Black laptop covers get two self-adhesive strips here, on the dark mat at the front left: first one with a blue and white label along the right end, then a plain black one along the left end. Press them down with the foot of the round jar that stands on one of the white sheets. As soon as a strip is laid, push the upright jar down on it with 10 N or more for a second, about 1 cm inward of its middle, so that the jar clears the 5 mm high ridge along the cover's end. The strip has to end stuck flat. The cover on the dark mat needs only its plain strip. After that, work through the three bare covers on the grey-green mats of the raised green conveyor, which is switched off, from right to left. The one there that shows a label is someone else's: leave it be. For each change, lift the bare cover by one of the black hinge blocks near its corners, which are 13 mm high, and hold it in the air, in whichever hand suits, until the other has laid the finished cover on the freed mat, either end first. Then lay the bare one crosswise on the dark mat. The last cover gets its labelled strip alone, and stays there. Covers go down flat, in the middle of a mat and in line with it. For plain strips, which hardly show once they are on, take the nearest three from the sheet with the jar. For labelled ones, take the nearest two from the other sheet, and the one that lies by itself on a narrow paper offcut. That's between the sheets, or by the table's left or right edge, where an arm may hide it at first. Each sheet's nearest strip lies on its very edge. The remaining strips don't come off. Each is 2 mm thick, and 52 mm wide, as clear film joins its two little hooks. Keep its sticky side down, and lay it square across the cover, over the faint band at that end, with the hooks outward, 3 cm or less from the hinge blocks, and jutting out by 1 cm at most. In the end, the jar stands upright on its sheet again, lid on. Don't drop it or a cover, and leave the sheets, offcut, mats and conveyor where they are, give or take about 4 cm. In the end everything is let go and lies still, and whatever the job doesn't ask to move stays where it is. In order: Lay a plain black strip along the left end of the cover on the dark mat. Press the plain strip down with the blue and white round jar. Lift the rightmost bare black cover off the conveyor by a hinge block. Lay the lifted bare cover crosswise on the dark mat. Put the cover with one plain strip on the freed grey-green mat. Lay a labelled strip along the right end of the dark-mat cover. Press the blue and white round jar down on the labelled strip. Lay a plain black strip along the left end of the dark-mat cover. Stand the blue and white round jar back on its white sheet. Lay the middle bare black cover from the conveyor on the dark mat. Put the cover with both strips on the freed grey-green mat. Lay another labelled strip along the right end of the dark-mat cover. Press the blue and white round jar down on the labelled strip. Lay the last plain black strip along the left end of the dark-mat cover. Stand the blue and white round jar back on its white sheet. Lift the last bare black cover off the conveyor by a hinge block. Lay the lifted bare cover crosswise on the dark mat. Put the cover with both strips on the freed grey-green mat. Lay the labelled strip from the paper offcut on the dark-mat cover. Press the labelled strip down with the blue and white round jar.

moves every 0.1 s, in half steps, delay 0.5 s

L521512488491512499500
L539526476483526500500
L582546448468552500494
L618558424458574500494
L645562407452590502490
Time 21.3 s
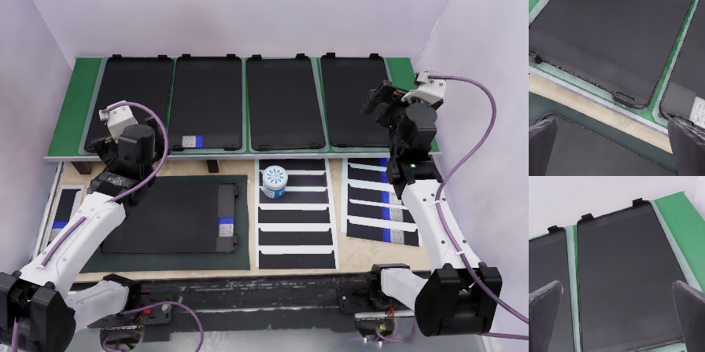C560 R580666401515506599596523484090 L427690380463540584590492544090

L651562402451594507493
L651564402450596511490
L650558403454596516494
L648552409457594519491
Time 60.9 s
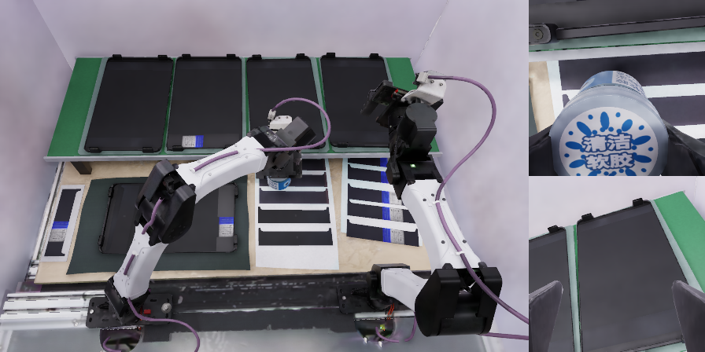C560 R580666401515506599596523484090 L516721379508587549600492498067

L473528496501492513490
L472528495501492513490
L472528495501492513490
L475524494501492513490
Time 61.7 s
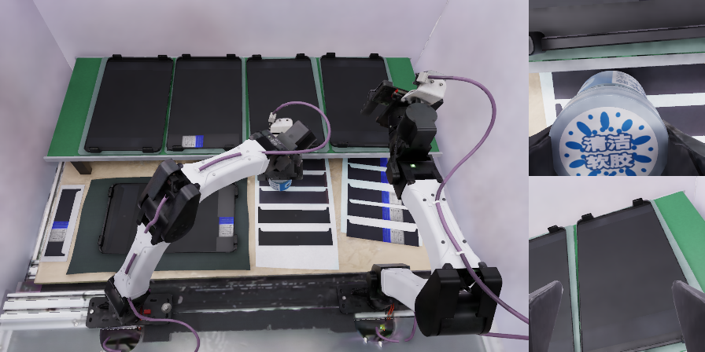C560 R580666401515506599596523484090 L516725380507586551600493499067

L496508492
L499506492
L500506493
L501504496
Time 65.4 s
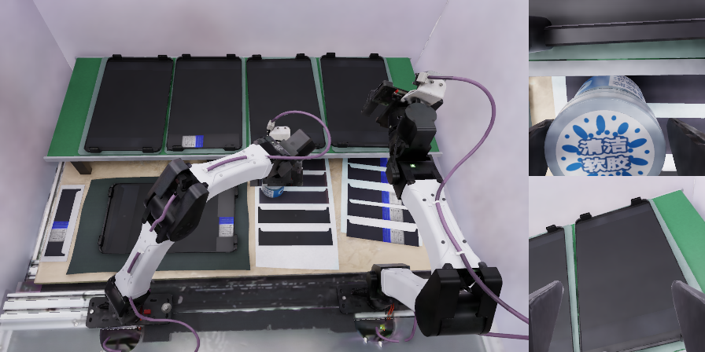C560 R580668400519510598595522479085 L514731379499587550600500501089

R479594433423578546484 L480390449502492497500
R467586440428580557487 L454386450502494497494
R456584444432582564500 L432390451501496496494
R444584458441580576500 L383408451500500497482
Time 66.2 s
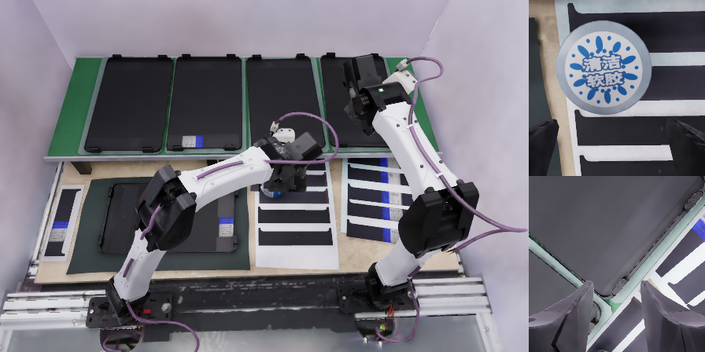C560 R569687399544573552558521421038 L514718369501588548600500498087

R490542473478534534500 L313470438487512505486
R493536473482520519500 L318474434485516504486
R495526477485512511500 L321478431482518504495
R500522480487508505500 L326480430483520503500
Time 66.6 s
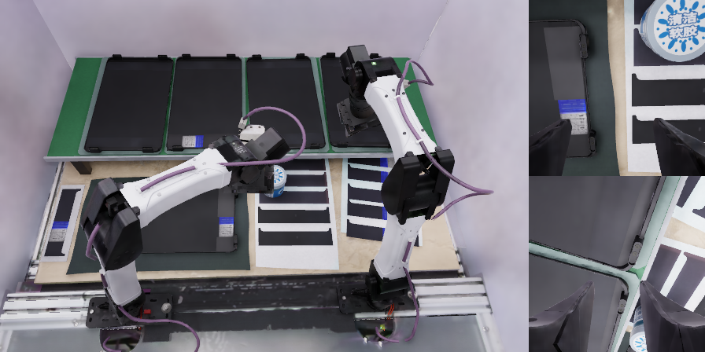C560 R561699400521595521516518403037 L488705360501588548600500499058

R504518481488506503500 L333484427483524503500
R505518479487504501500 L340486428484526501500
R508518479487504501500 L348484434486528500500
R508518479488504499500 L356486444487518498500
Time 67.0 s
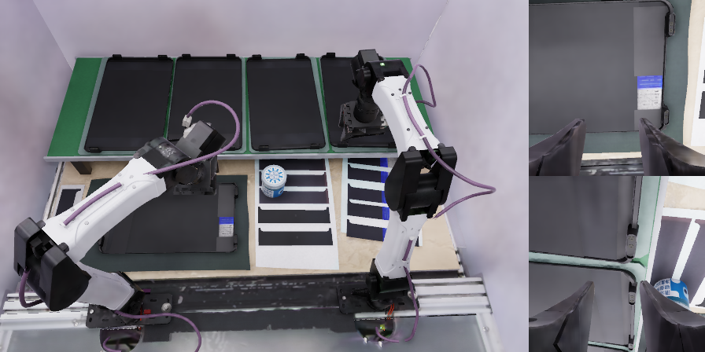C560 R559702399510598515501515401037 L459697354501588547600500498041

R506514482488502499500 L363480454491508496500
R503510485491500499500 L396476470496504495500
R501504491 L425478481501502496500
R501500496 L471492489499508494500
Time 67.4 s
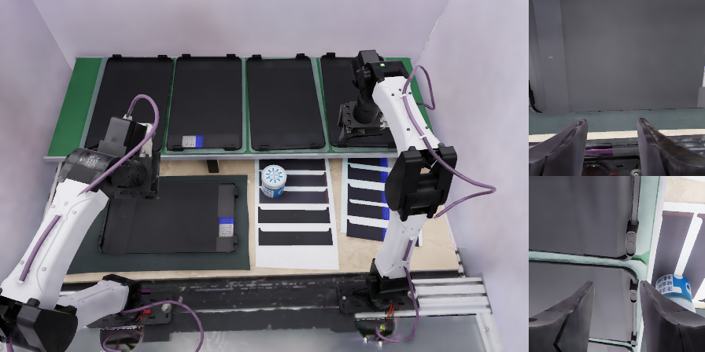C560 R559702399508599514500514401037 L430691347499589546600502498041

R500496497 L498500496500510493500
R499496502 L510502500501508491500
R499496502 L512502501501506491500
R500496503 L512502501501504491500
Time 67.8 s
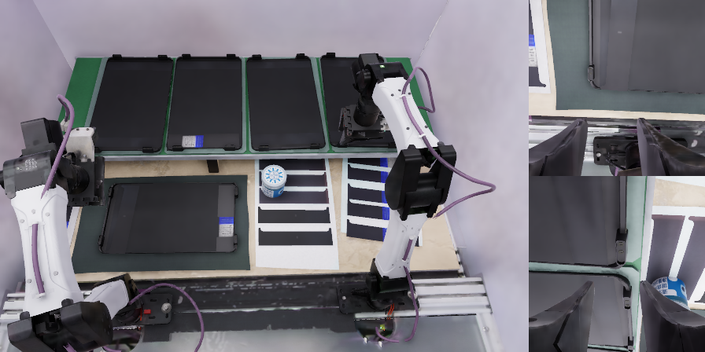C560 R560705397508599510499510401037 L407687341494590542600504506041

R499496504 L512502501501502491500
R499496504 L509502501502500494500
R500496503 L504500501
R499496504
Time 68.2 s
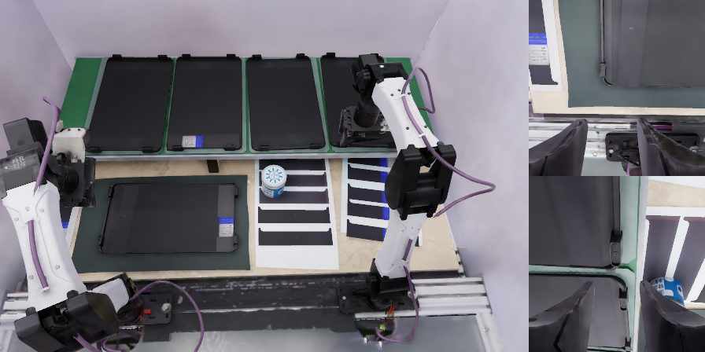C560 R560705397509599509499509400037 L406687341496591542600504502041

R500496503
R500496503
R500496503
R500496503
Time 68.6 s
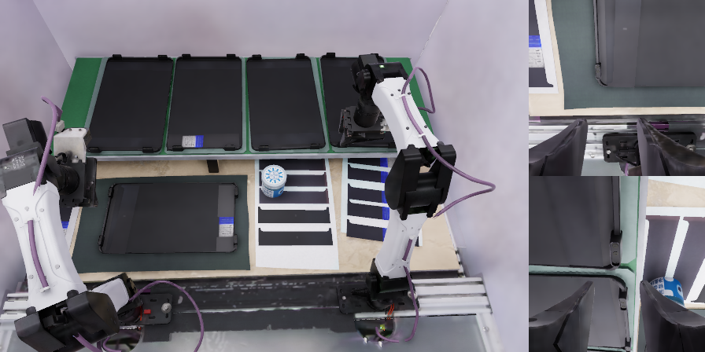C560 R560705397509599509499509400037 L407687341499591542600501501041

R500500503
R502504504500500500500
R504516505497498498500
R507526505492498497500
R507534505490496497500
R508538506490496497500
R507534505492498497500
R505530503494498498500
R505528503
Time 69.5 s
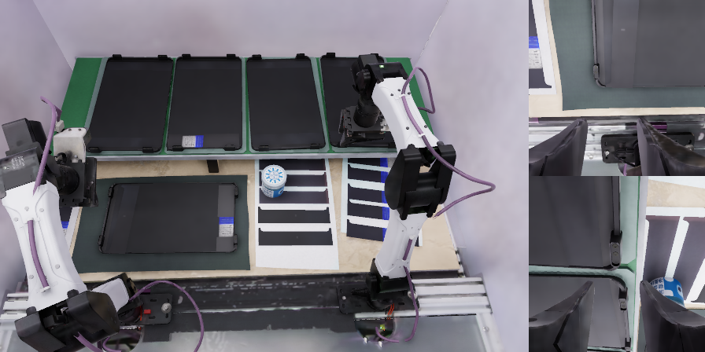C560 R560705397509599508499509400037 L407687341499590543600500501041

R504532501494498498500
R504530501494498498500
R504530498494498498500
R505524496
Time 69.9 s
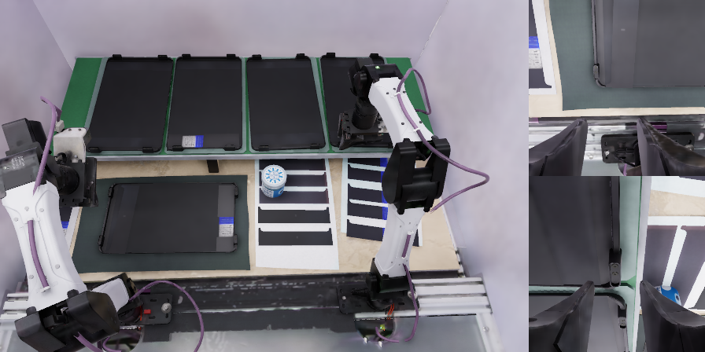C560 R560710397509600503500503400037 L407687341499590543600500501041

R503520495
R505518493
R505518493
R505518493
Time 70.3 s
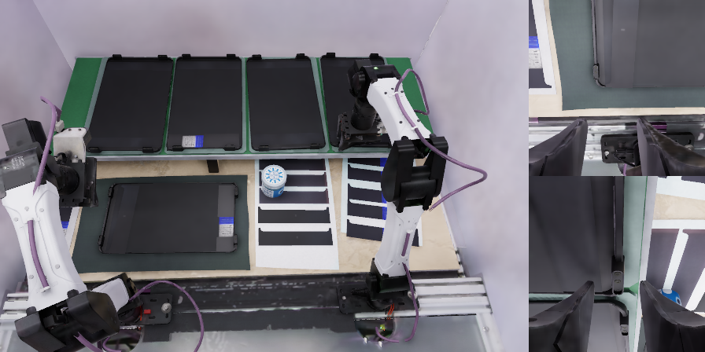C560 R560713398509600502500502400037 L407687341499590543600500501041

R506518492
R505516493
R503512495
R503510495
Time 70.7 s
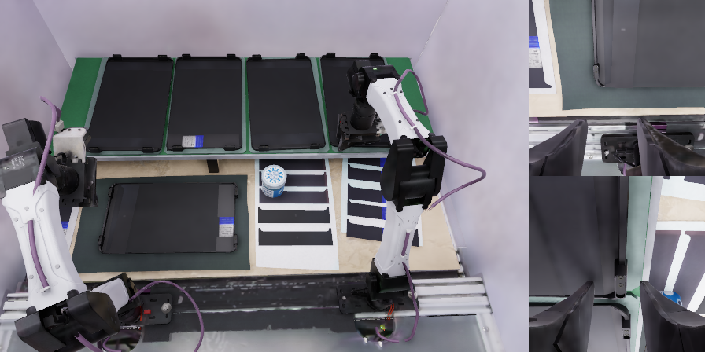C560 R560713398509600502500502400037 L407687341499591542600501501041

R503510495
R503510495
R503510495
R503510495
R503510495
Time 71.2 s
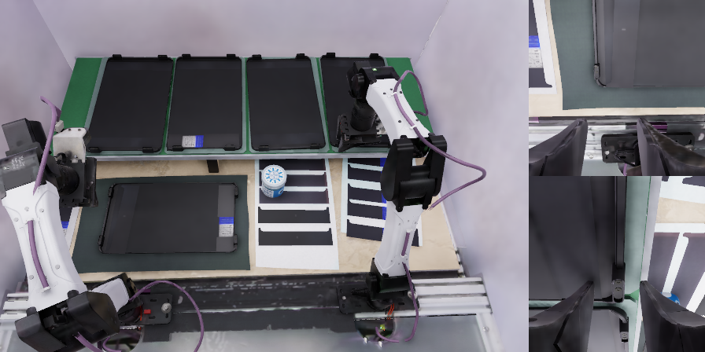C560 R560714398509600502501502400037 L407687341499590543600501501041

R503510495
R503510495
R503510495
R503510495
R503506495
R503502495
R503498495
R503494495
R502494497
R501494498
R503494500498502499463
R503494500498502499463
R502494494497502498477
R502494494496500499491
R502494494496500499491
R502494494496500499491
R502494494
R502494494
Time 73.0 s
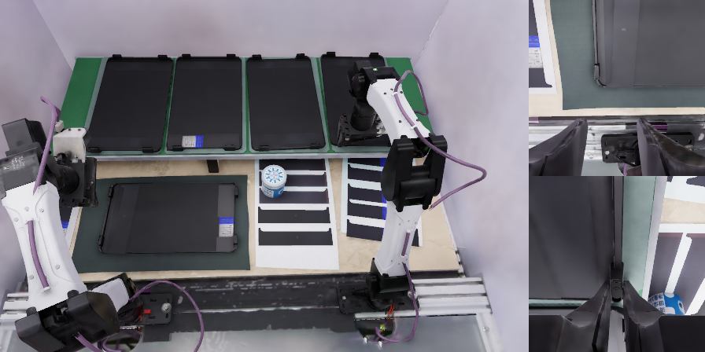C560 R560714399509600503501503400010 L407687341499590543600501501041

R502494494
R502494494
R501496496
R500496497
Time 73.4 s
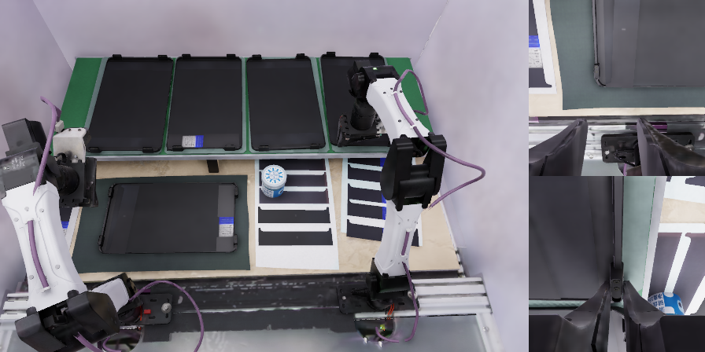C560 R560714399509600502501502400010 L407687341499591542600501501041

hold
hold
hold
hold
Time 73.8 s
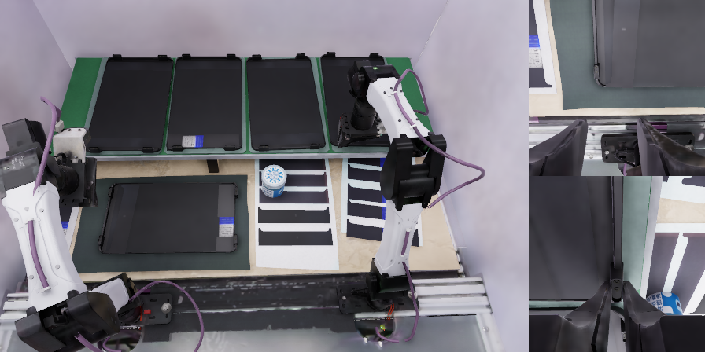C560 R561713398509600500500500400010 L407687341499591542600501501041

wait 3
R500496500503500500491
R500494500504500498491
R500490500508500496491
R500486500511500495491
R502480501515502493491
R503474502519502491491
R502458497517502493491
R502444494515502493491
R499426504515502496491
R496408517520502497491
R494408533524502500491
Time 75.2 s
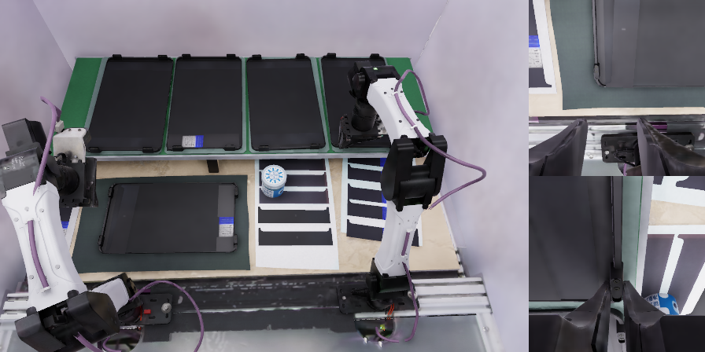C560 R561713396511599500501500400010 L407687341499591542600501501041

R491422543529502501491
R491452543524502500491
R492472539522502501491
R492482539520502500491
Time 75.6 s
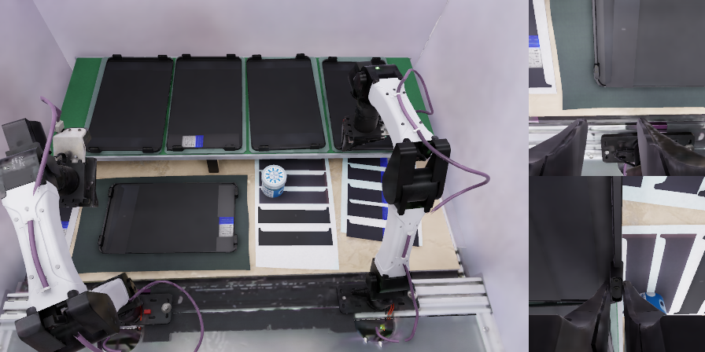C560 R562707392514599497501497400010 L407687341499591542600501501041

R493488541520502500491
R491488543522502501491
R492488546522502501491
R492490546522502501491
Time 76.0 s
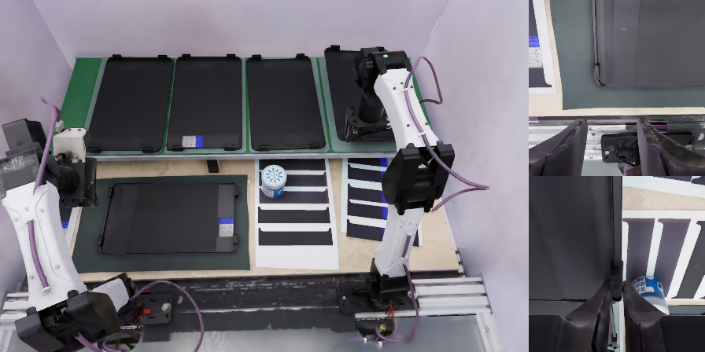C560 R562698393514599501501501400010 L407687341499591542600501501041

R493490544522502501491
R494494535517502500491
R497498525512502501491
R498498516507500500491
